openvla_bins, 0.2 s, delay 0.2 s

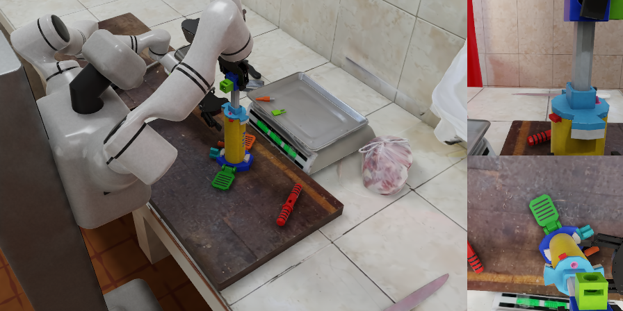R 4 -187 1214, 11 64 76, -68 -51 53, 47. L -18 -94 1332, 62 70 -35, -76 44 -48, 61. Camera 1010, 0 -73 -68

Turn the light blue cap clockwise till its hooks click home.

128 128 128 128 128 128 197 132 131 126 127 128 127 254
